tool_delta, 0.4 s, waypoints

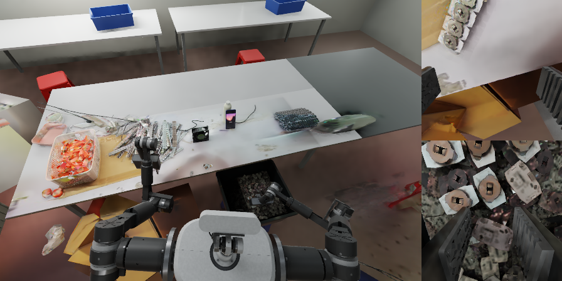R 358 1389 547, -2 97 24, 100 0 9, 32. L -347 1077 623, 1 100 -2, 100 -1 -6, 80. Camera 1163, 1 78 63, 100 -2 0

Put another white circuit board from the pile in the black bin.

R500500500500501501511 L500500500500500500500
